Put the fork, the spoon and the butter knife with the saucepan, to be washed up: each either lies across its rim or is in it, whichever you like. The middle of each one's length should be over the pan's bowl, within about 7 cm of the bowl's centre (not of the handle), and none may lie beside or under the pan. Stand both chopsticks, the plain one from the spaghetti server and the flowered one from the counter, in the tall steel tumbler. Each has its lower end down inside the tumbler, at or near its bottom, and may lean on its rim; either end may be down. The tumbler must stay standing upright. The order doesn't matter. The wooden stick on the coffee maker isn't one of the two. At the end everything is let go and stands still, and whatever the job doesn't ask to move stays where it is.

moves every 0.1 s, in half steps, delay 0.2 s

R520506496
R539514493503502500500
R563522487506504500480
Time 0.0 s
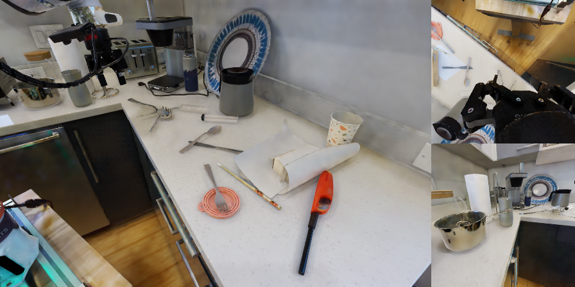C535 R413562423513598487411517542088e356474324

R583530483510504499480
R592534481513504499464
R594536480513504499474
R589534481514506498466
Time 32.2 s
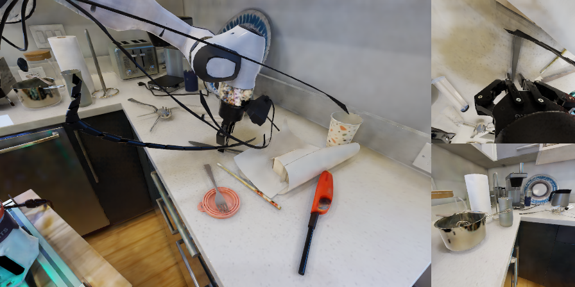C535 R501604392482598506462498407028e408495351

R497506503
R496504501
R493502501
R492502499
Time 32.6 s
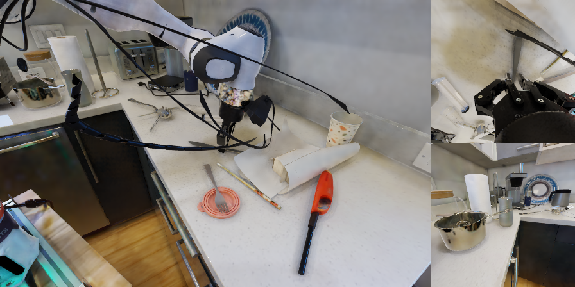C535 R502604392483598506462499407028e408495351

R492502499
R492502499
R492502499
R493502498
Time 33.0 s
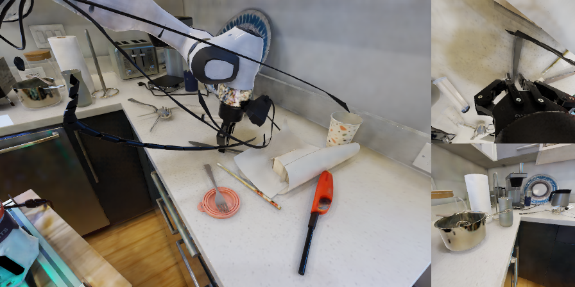C535 R502604392484598507462500408028e407494350

R496502498
hold
hold
hold
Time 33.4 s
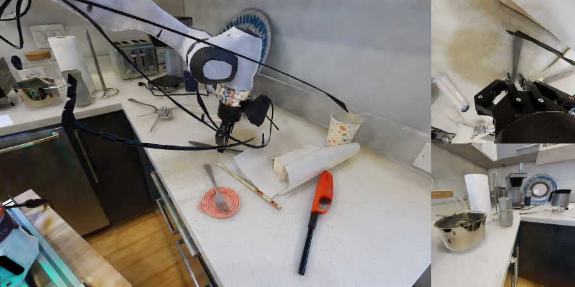C535 R501604392484598507462500408028e407494350

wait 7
R500502497498500501472
R500502497498500501472
R500502497498500501475
R499502496498500501485
R499502496498500501489
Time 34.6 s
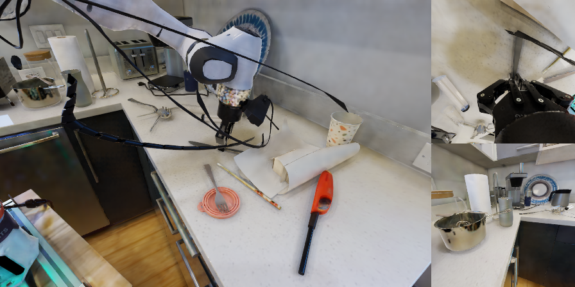C535 R501604393484598507462501407015e407494350

R499502496498500501489
R499502496498500501489
R499502496
R499502496
R499502496
R499502496
R499502496
R499502496
R499502496
R499502496
R499502496
R499502496
R499502496
R499502496
R499502496
R499502496
R499502496
R499502496
R499502496
R499486496
R499468496
R499444498
R501420502
R472400522
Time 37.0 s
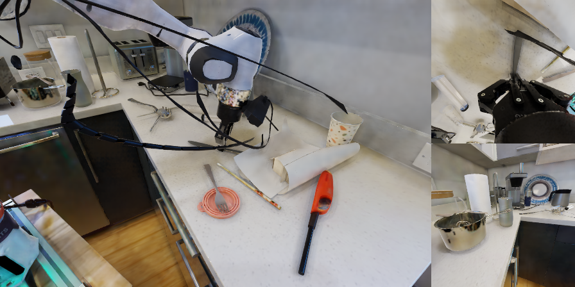C535 R500604392482598507462500408011e406493349

R441388538
R420400548500502494490
R406418550499504493490
R403436544498504494490
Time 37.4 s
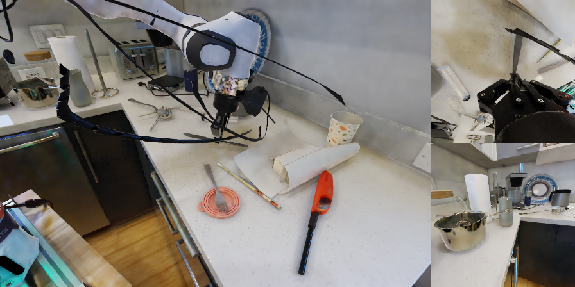C535 R496595394481598507463499407011e403490348

R405446540499504496490
R409452539500506494490
R414454538502506493490
R415456539501506492490
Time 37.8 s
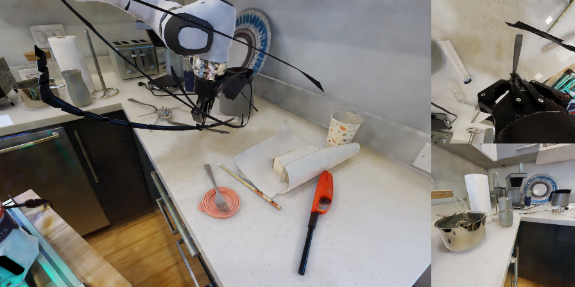C535 R482589401480598506464498407011e394484345

R416456541502508490490
R418458542502508490490
R418458542502508490490
R419458541504506489490
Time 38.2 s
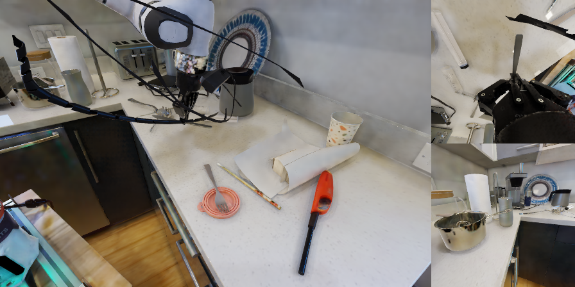C535 R468586407479598505463497407011e386480342

R422460541504506489490
R420460543504508489490
R420460543504508489490
R420460543504508489490
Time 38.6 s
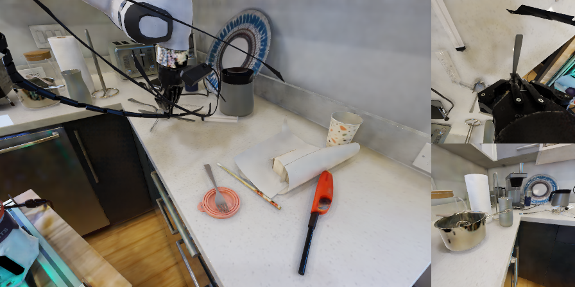C535 R454583413479598505462497407011e379478339

R422460544504508489490
R422460544505508490490
R425462544505508490490
R423462546505508490490
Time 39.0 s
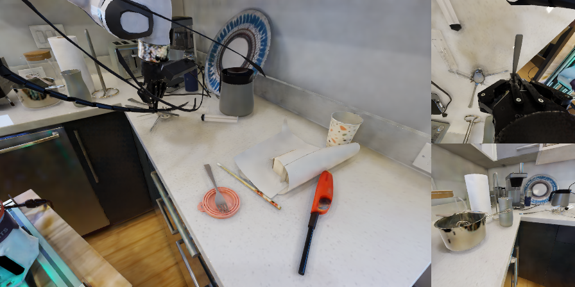C535 R441581418480598505461497408011e373476335

R422462547506508492490
R422462547506508492490
R421460550506508492490
R420460551508508493490
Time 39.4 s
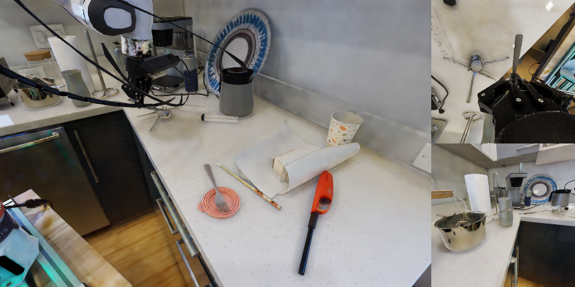C535 R428578424481598504461496408011e368475333

R418460552508508493490
R417462554509510495490
R415462555510510496490
R415462555510510496490
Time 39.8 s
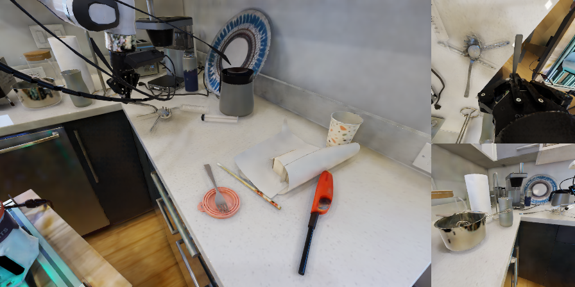C535 R415576429482598503460495408011e365474331

R415462555510510496490
R414460556510510496490
R414460556510508499490
R412460558510508499490
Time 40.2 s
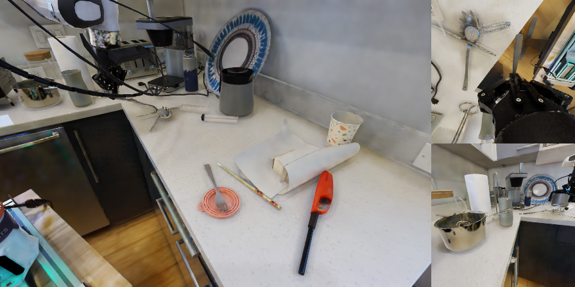C535 R402574435483599503459496409011e362474330

R412460558510510499490
R412458560510510499490
R412456563510510499490
R412456566510508499490
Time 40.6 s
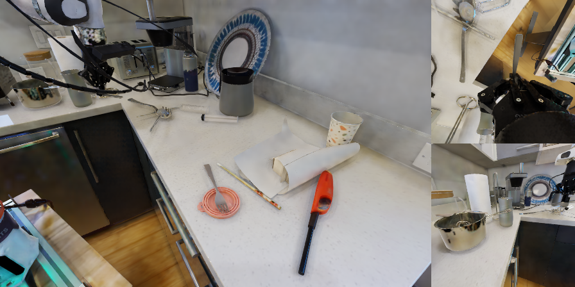C535 R389573440484599503458496409011e360474329

R412456569510508499490
R410458570510508502490
R410460573510510502490
R411464575510510502490
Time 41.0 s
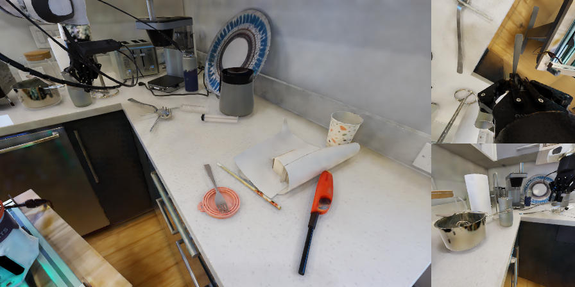C535 R376571445485599504457497410011e358474330

R409466579508508503490
R408468580508508503490
R411468580507508502490
R411470580507508502490
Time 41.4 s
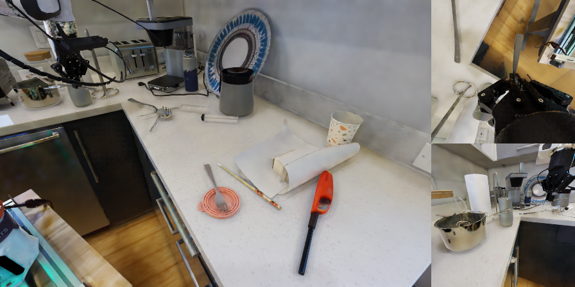C535 R363569451485599505456498410011e357475332

R411470580507508502490
R412472582507508499490
R412472582507506499490
R412474582507506499490
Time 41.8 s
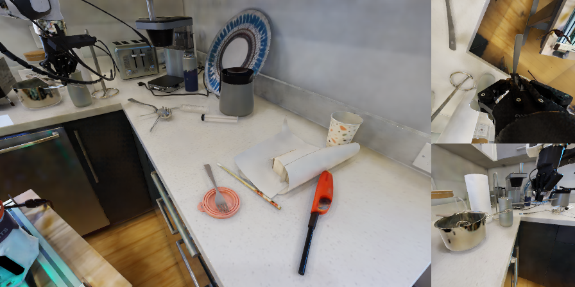C535 R350568457484599505454497411011e358475337

R411474583506506500490
R411476583506508500490
R410476586507508502490
R409478584507508502490
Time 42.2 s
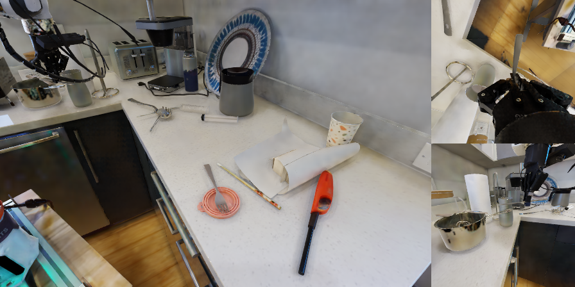C535 R337567464485599505454498411011e359477343

R409480584507508502490
R408480586507508502490
R406480587507508502490
R405482585507506502490
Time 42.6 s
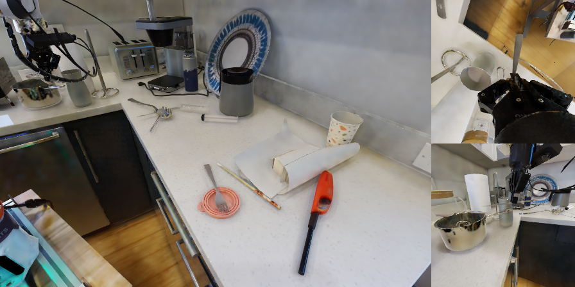C535 R325568471485599505453498412011e359479352

R405484585504506502490
R405484583504506502490
R405486580504508502490
R407488579504508502490
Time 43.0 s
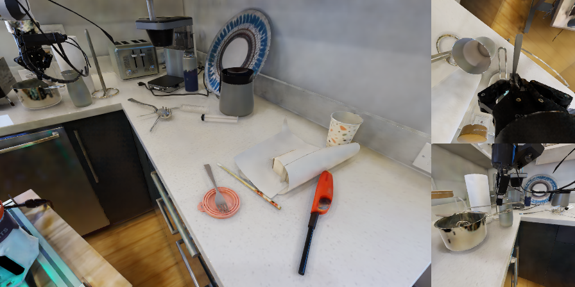C535 R312568479485599507452499412011e359484361

R407492576501506502490
R411494575501506502490
R433490563501506502490
R443496560503508500490
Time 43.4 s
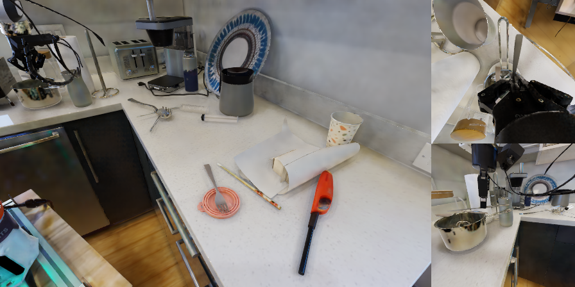C535 R299570486485599507452499412011e357490371

R454500553503508500490
R457500548504506499490
R461498544504506499490
R473500536504506499490
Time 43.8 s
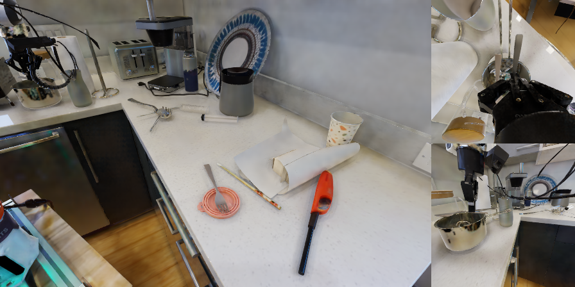C535 R291573491484599506452498412011e354496378

R484500530504506499490
R491500526504508499490
R495498525506508498490
R494496527506508498490
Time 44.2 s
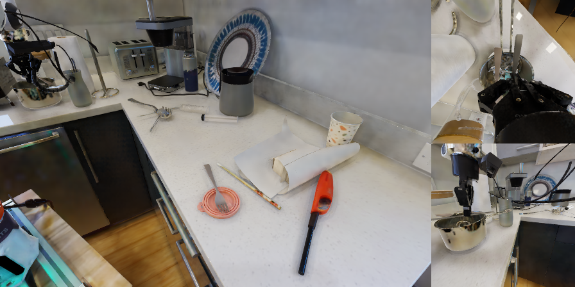C535 R287576493483598506452497412011e352500382

R493496525509506498490
R491496526509506498490
R493496525509506498490
R491494523509506498490
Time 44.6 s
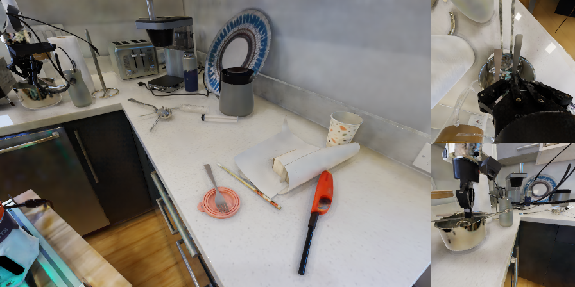C535 R288578493484599505452496412011e352501382

R493494522507506496490
R493494522506506498490
R493494522507506499490
R493494522507506499490
R493494522506506498490
R495494515504504499490
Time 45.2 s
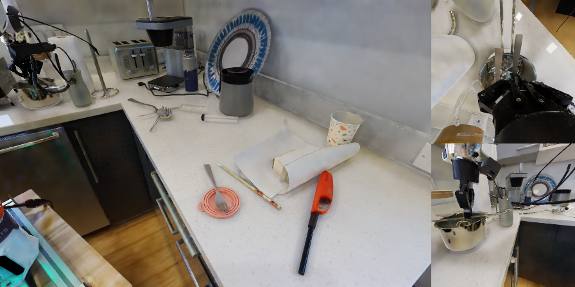C535 R287578493484599506451497413011e352501383

R496494511
R498494507
R501494504
R501494502
